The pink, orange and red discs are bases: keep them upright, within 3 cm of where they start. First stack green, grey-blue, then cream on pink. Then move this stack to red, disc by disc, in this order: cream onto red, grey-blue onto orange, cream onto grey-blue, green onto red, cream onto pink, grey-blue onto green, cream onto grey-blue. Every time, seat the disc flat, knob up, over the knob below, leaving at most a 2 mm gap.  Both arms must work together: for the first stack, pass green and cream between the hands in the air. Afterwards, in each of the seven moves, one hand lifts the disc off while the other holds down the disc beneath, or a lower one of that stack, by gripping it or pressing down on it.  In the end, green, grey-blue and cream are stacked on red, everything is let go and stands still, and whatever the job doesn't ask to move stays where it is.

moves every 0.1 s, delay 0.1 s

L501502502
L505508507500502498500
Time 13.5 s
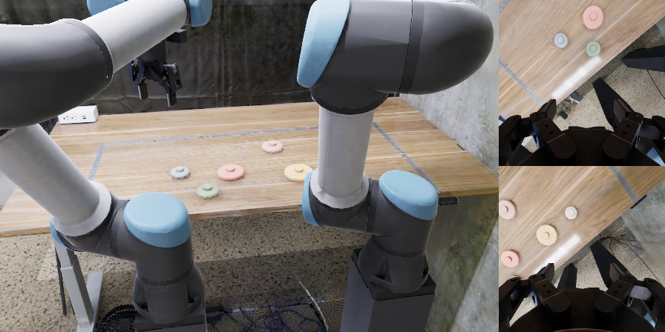C530 R567601507500600498583499444085 L443598491501600502583501445085

L510518514500505495500
L516530523499509492500
L522544531499513489500
L526556537500516486500
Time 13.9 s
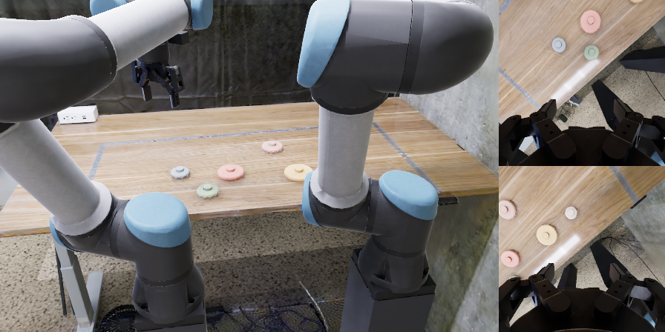C530 R567601507500600498583499444085 L445601494504600503581498442085

L529568541501519483500
L531577542502521480500
L531584541504523478500
L529588537507525476500
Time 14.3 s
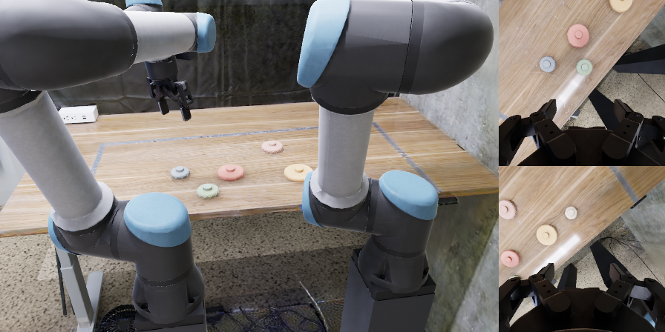C530 R567601507500600498583499444085 L452615504518598502571488430085

L527590531509526475500
L524589523512526475500
L521585515514526475500
L518580507516524476500
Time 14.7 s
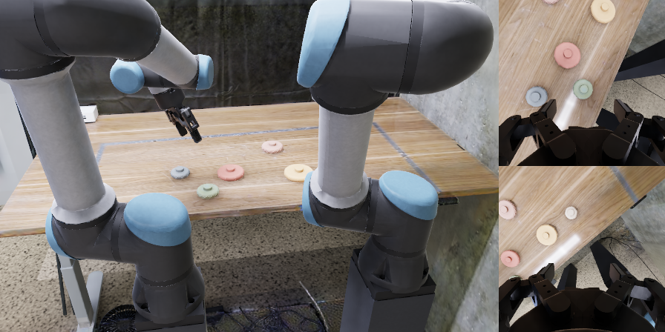C530 R567601507500600498583499444085 L459636513538593502551481416085

L515572499518523477500
L513564493519521479500
L510555487519519481500
L508546484518517483500
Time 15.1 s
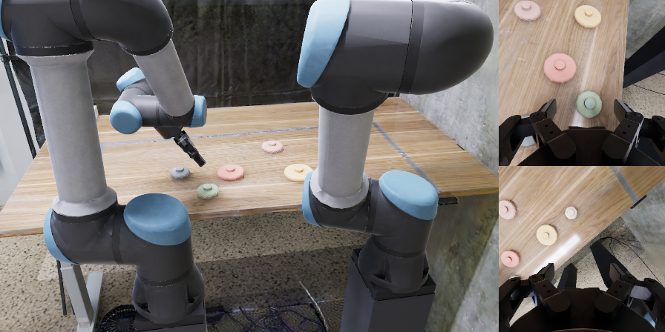C530 R567601507500600498583499444085 L464653515556583506530486406085

L507536483516514485500
L505528483513511488500
L504519486509508491500
L502513489506505494500
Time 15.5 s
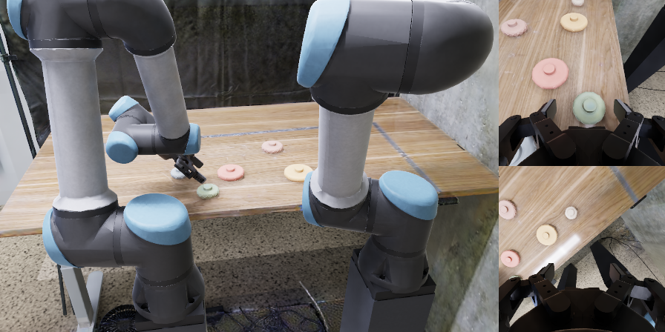C530 R567601507500600498583499444085 L465662512567574509517497401085

L501508492503502497500
L500505494
L500504496
L500503496
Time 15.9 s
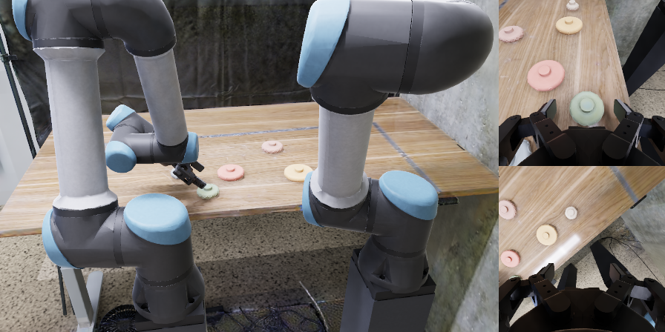C530 R567601507500600498583499444085 L466664510570571510514501401085

L500502497
L500501498
hold
hold
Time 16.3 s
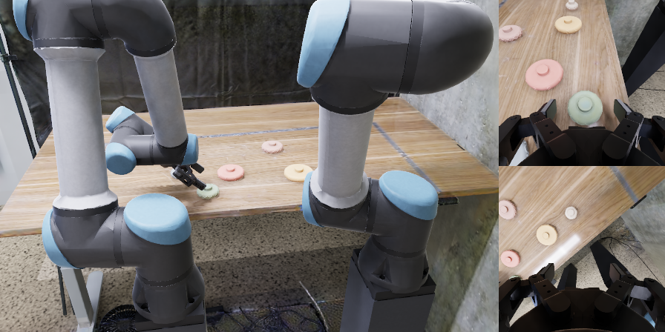C530 R567601507500600498583499444085 L466665509570571510514500401085

hold
hold
L502502500500500500460
L505504500500500500460
L505506501500501500460
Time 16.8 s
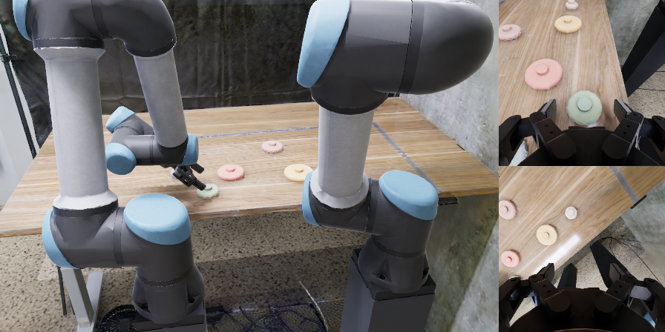C530 R567601507500600498583499444085 L466665509570571510514500401085

L506508501
L505509501500501500467
L504509501500500500481
L504509501500500500492
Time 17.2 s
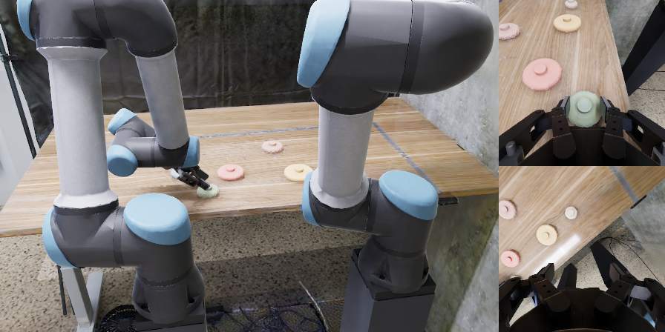C530 R567601507500600498583499444085 L467667509570571509514500401045

L504509500500500500492
L503507500
L502506500
L502503500501501500463
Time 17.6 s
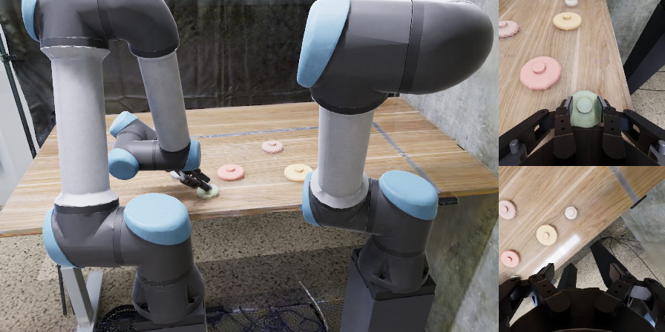C530 R567601507500600498583499444085 L467669509570571509514499401037

L501502500501501500463
L501501500501501500463
hold
L501494500500500500478
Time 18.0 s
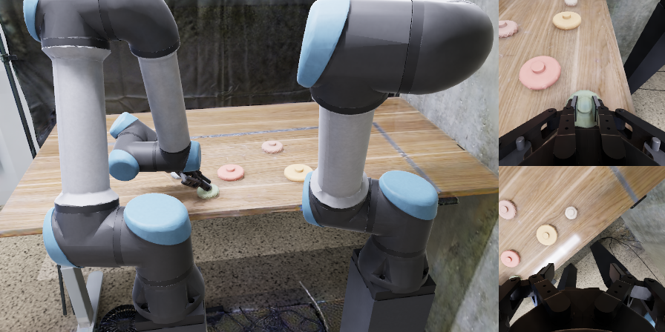C530 R567601507500600498583499444085 L467669509570571510514500401021

L501487500500500500481
L504481504500500500481
L507476508500500500481
L510473513
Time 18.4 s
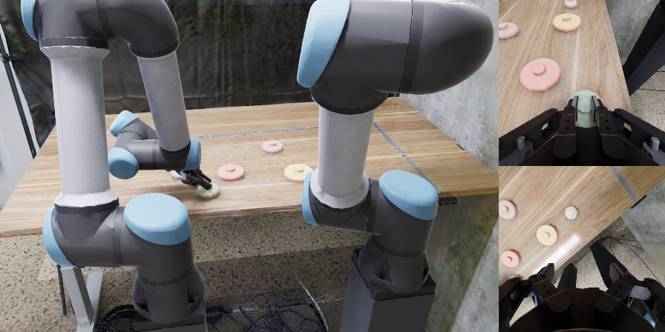C530 R567601507500600498583499444085 L468667509570571509513500401020

L512472516
L510477514
L507483510
L504489507
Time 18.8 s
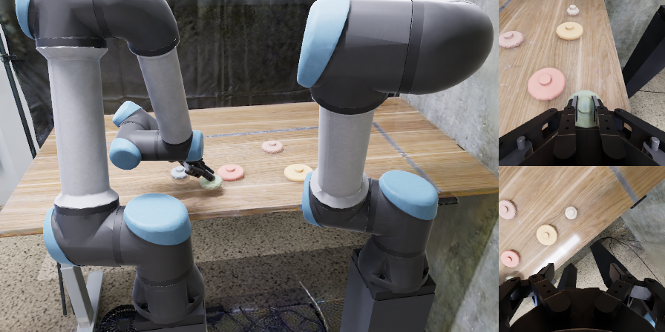C530 R567601507500600498583499444085 L470662512570571509513499401020

L502493505
L501496503
L500497503
L500497502
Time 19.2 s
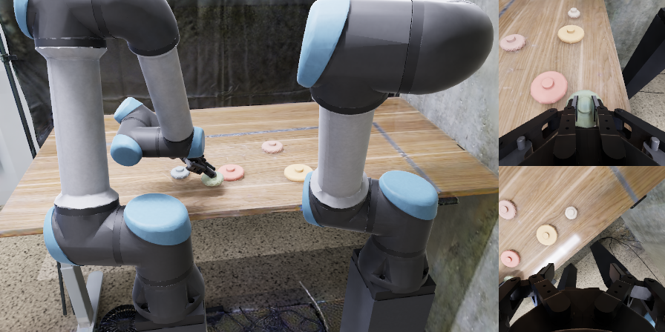C530 R567601507500600498583499444085 L471660513570571509513499401020

L500498502
hold
hold
hold
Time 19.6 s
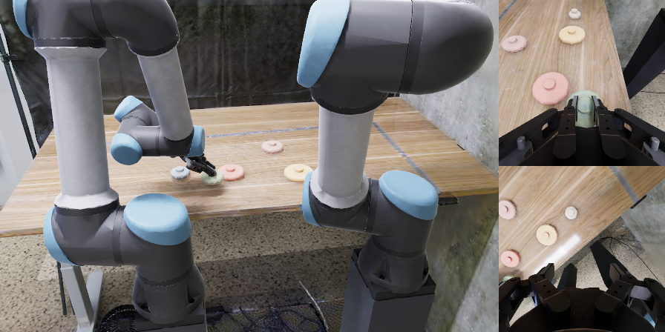C530 R567601507500600498583499444085 L471659513570571510513500401020

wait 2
L502500506
L509499523
L521496548
L536494576499500501490
L554491601
L572490619
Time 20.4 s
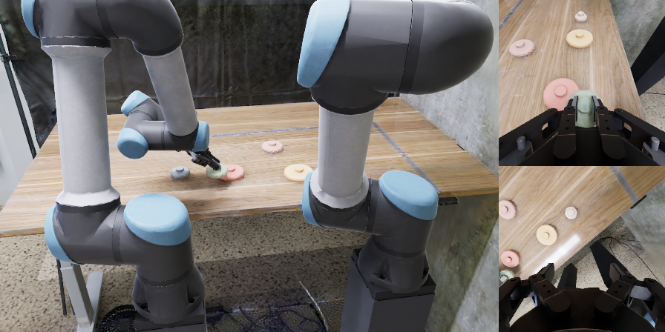C530 R567601507500600498583499444085 L475658523570571510513500401020

L561492596
L573492599
L582492598
L567494576
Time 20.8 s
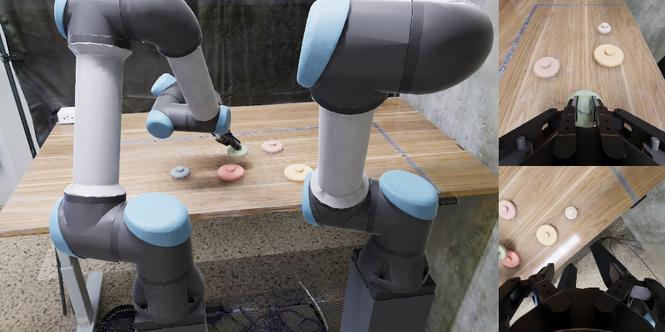C530 R567601507500600498583499444085 L491655549570571509513500401020

L576494576
L578494570
L576495563
L564497550
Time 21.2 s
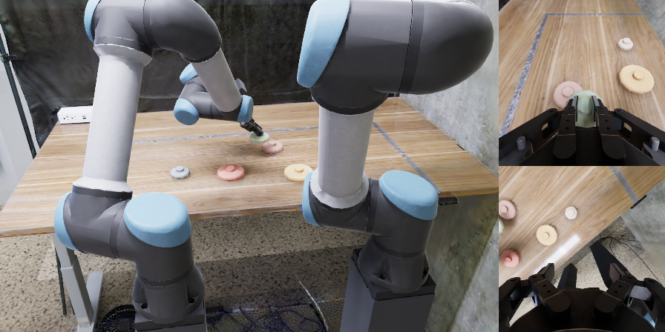C530 R567601507500600498583499444085 L510653568570571509513500401020

L545499533
L527501519
L514502509
L507502504
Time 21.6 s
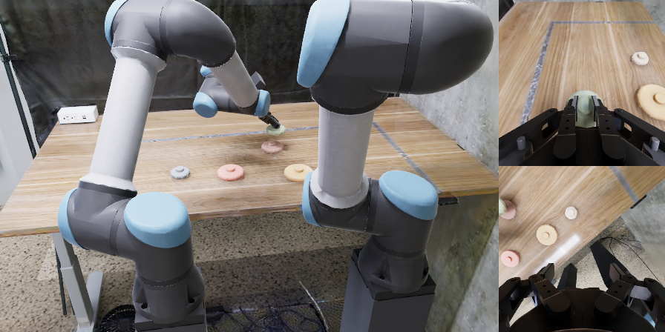C530 R567601507500600498583499444085 L522652577570571509513500401020

L503503501
L500502500
L498502499
L497501498
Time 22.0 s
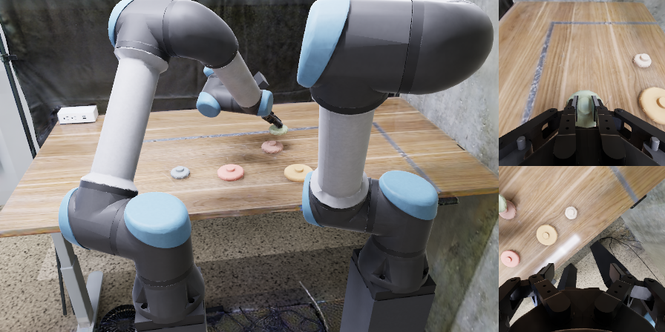C530 R567601507500600498583499444085 L524653578569571509513499401020

L497500498
L497500498
L498499499
L498498500
L499498500
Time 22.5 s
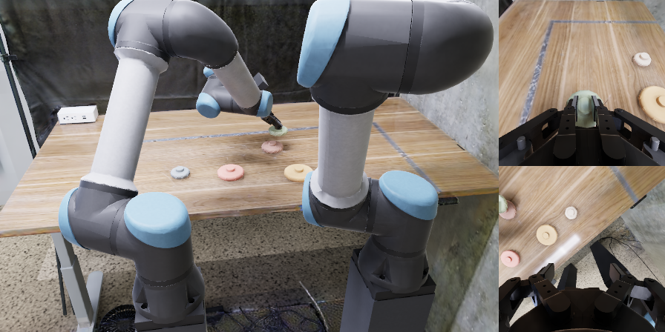C530 R567601507500600498583499444085 L524653578569572509513499401020

L499498500
L500498500
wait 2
R500500501
R499501503500498501500
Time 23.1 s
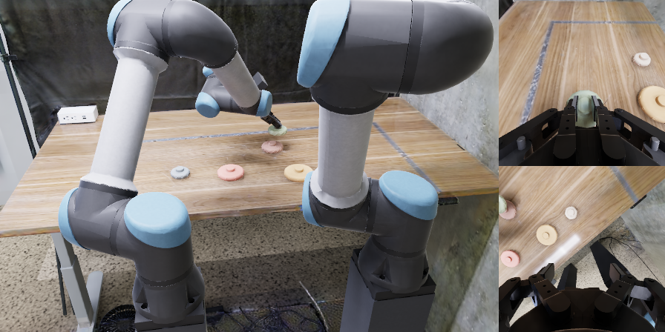C530 R567601507500600498583499444085 L523653578569571509513499401020

R497502507500495502500
R496504512500491503500
R494505517500486505500
R492507522500482506500
R489508527500478508500
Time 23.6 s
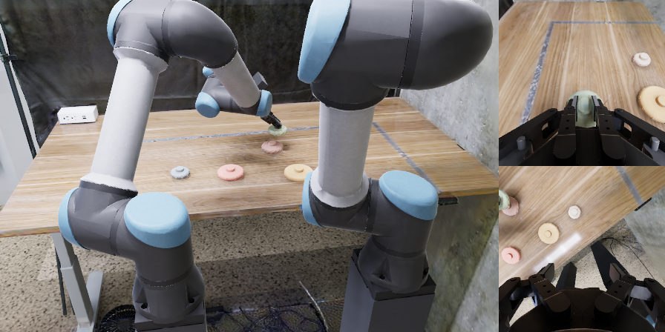C530 R566602509498600498586500450085 L523653578569571509513499401020

R487510532501475509500
R485512536501472510500
R484514540502469511500
R482517544503466512500
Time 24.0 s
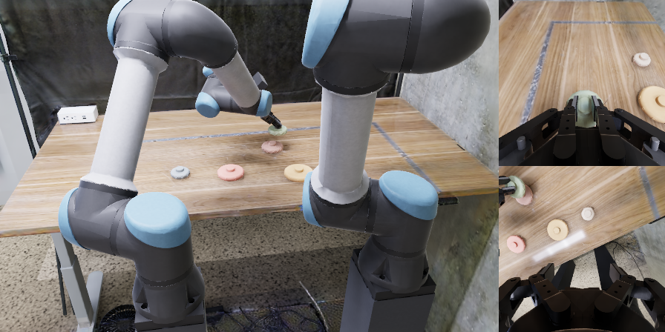C530 R563605516491600496594507467085 L523653578569571509514499401019

R481519547504463513500
R479521549506461515500
R478524551507460516500
R477526552508459517500
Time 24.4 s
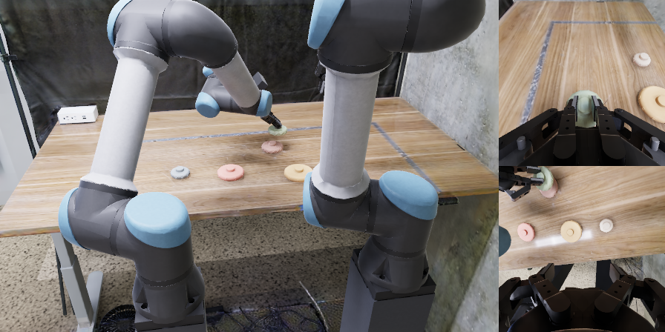C530 R559610527482598495598518497085 L523653578569571509514499401019

R476529553510458517500
R475531554511457517500
R474533554513457518500
R474535554514457518500
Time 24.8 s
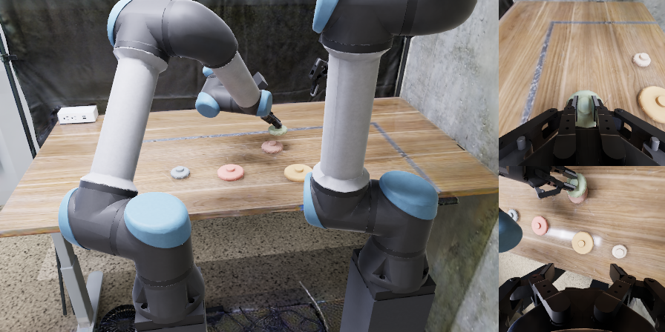C530 R554616539470595494590530531085 L523653578569571509513499401019

R473536553515458519500
R473538551517459519500
R473539550518460519500
R474540548519461519500
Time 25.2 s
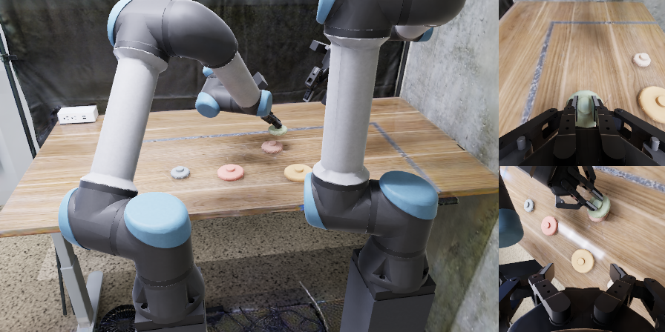C530 R548625551458590492568537564085 L524653578569571509513499401019

R474541546520463518500
R475541543520465518500
R475541541520467517500
R476540538520469517500
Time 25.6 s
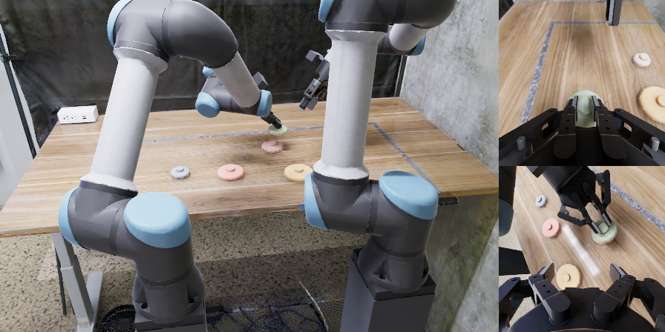C530 R542635562447584491538533586085 L524653578569571509513499401019

R477539535520471516500
R479538532520473515500
R480536528519476514500
R482533525518479513500
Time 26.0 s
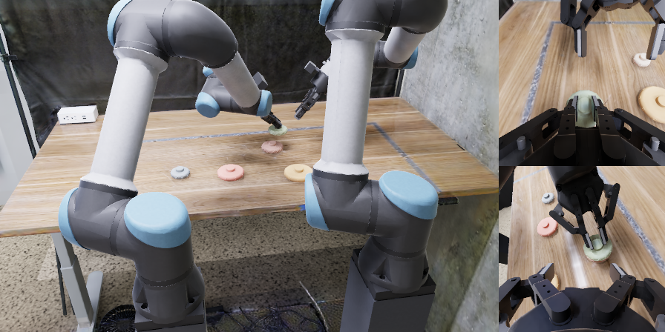C530 R536644571438578490512521597085 L524653578569571509513499401019

R484530522516481511500
R486526519514484510500
R488522516512487508500
R491517513510490507500
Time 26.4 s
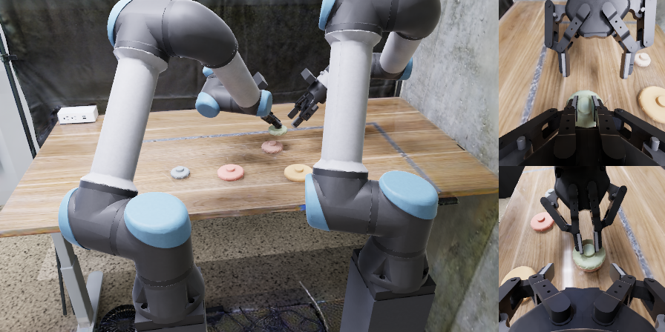C530 R533652576433573490495508600085 L524653578569571509513499401019

R493513509507493505500
R495508507505495503500
R497505504503497502500
R498502503
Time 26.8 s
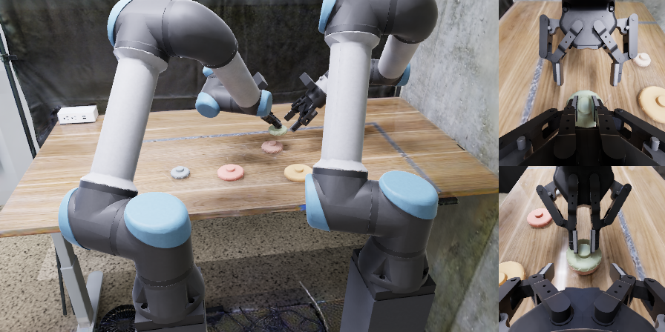C530 R531655578430571490488501599085 L524653578569571509513499401019

R499501502
R499500502
R499500502
hold
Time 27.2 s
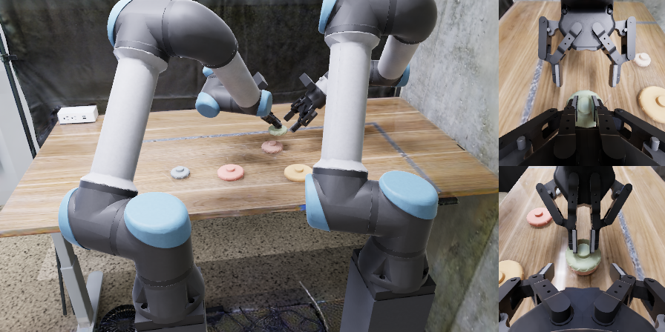C530 R531656578430570490487500599085 L524653578569571509513499401019

hold
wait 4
R497502499
R494504499
R492505499
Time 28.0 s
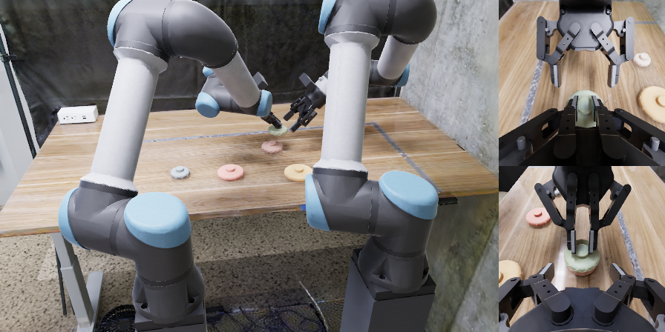C530 R530656579430570491486500599085 L524653578569571509513499401019

R491505498
R490505497
R490505497
R492504497
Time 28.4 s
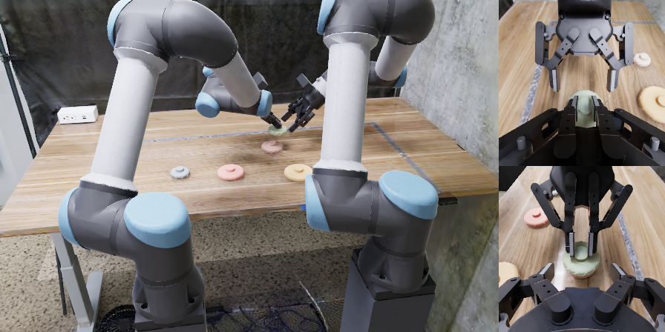C530 R528657579430570491486499599085 L524653578569571509513499401019

R493504497
R493503497
R493503497
R494503497
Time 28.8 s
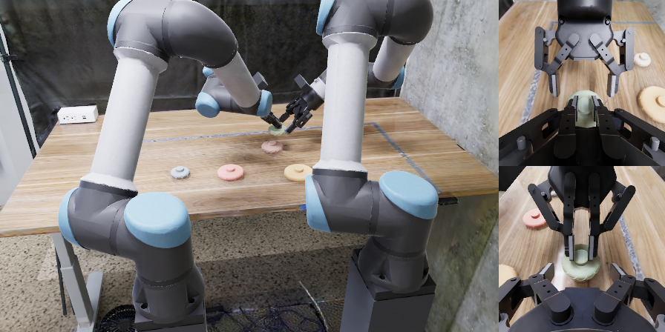C530 R527657579430570491486499599085 L524653578569571509513499401019

R494503497
R494503497
R494503497
R495503497
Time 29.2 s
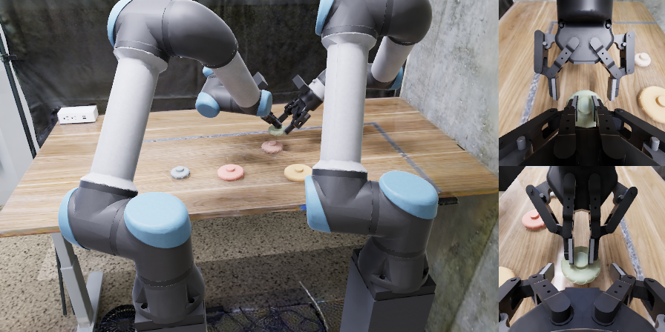C530 R525658578430570491486499599085 L524653578569571509513499401019

R496502498
R496502498
R496502498
R496502498
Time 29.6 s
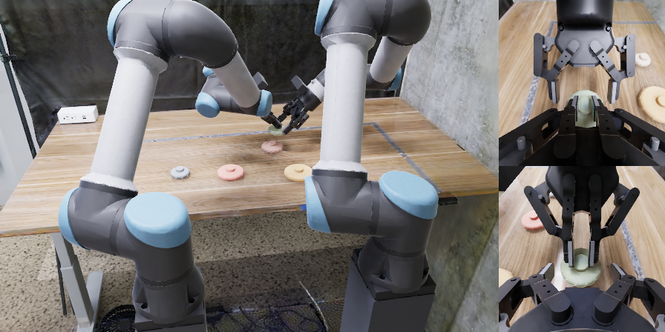C530 R524658578430570491486499599085 L524653578569571509513499401019

R496502498
R496502497
R496502497
R496502497
